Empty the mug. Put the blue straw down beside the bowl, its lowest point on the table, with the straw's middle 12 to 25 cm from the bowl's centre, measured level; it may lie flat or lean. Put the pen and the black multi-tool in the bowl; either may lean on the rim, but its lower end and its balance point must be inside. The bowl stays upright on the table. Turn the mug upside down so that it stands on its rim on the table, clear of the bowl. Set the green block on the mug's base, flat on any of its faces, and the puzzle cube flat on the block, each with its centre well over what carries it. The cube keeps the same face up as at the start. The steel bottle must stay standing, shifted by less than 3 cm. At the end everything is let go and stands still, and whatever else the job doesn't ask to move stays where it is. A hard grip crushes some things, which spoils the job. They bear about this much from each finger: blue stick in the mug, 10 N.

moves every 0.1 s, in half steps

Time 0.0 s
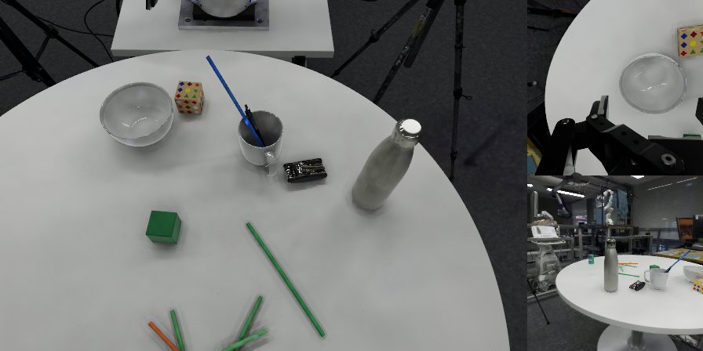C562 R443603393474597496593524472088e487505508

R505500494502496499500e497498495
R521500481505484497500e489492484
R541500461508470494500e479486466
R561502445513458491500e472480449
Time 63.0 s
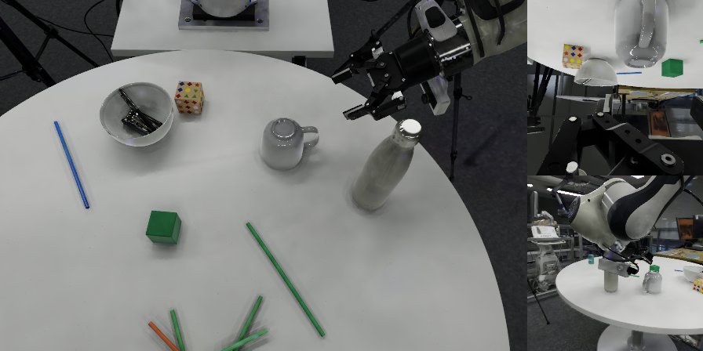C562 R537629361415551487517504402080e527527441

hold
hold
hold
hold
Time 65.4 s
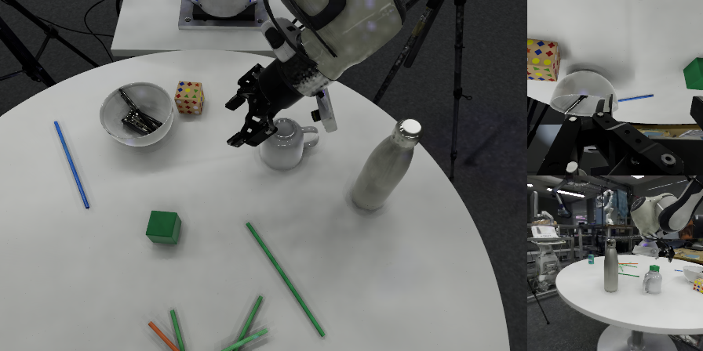C562 R485637349435576493509499400080e500511441

R460508460501504477500
R462508456503504476500
R467514453500506473500
R469510456501506477500
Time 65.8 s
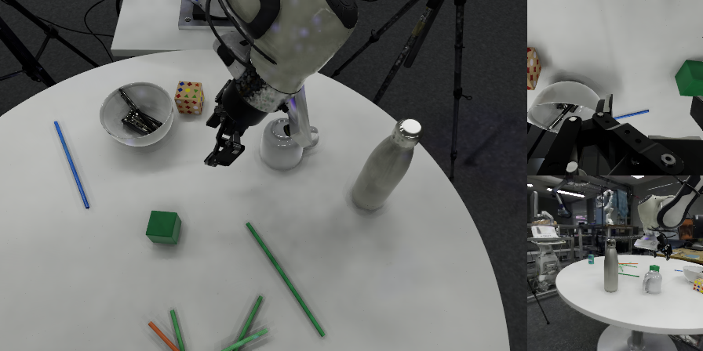C562 R478638341448585496504498400080e495512438

R467510457501504477500
R473510455502506474500
R472508456501504477500
R467510457501504477500
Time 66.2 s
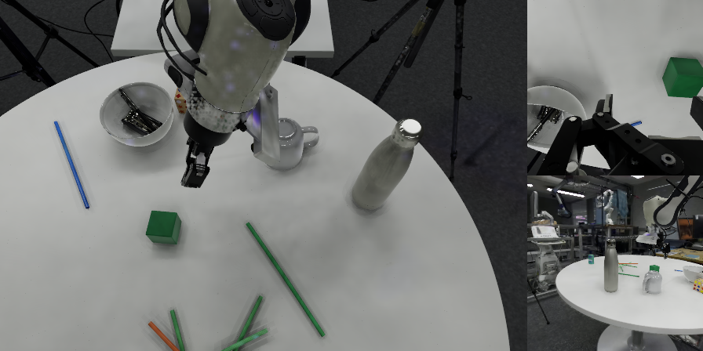C562 R469640331464593498499498400080e490515431

R478512454500506473500
R472508456501504477500
R466508455501504477500
R482510461501504477500
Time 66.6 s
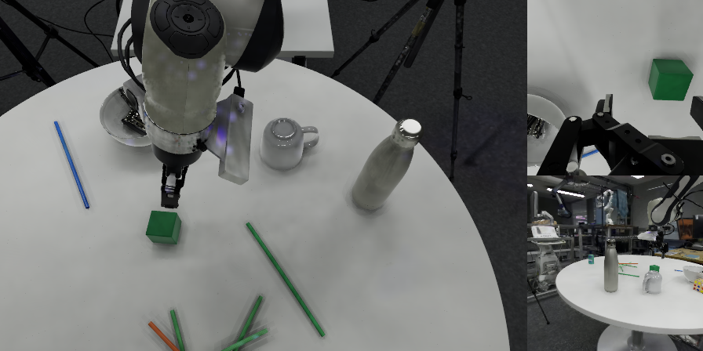C562 R464642322481598499495498400080e485519426

R476506458501504477500
R481504477501502487500
R495504482502500489500
R497502482502502489500
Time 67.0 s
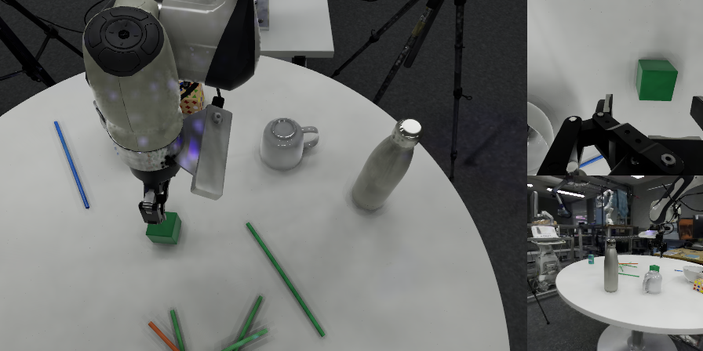C562 R460643317489599499493499400080e481522422

R485502479501502487500
R486504483500500490500
R496502488501500492500
R496502488501502494500
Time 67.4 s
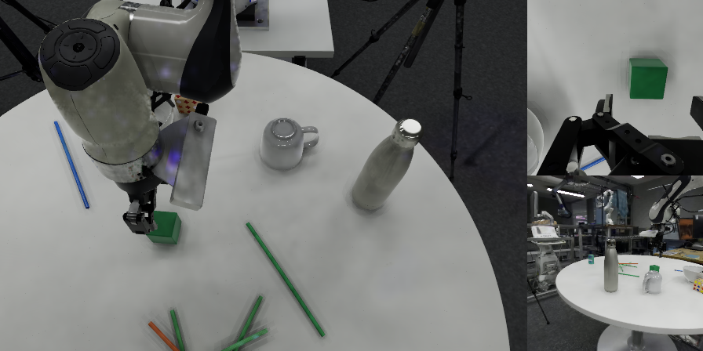C562 R457643313497600500491500400080e478525419

R492502489500502493500
R493502490500500493500
R493502490500500493500
R498500494
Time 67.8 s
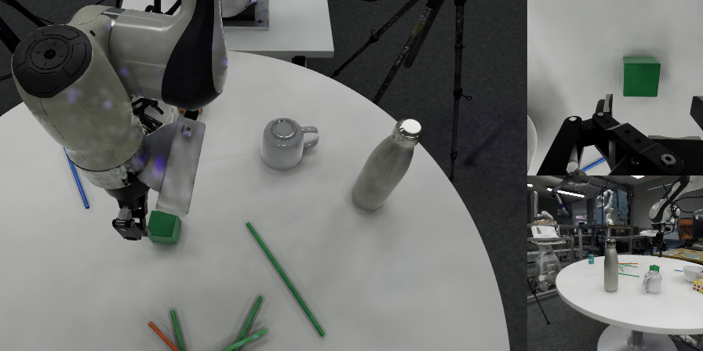C562 R455643311501600499490499400080e476527417

hold
hold
hold
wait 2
R500526500
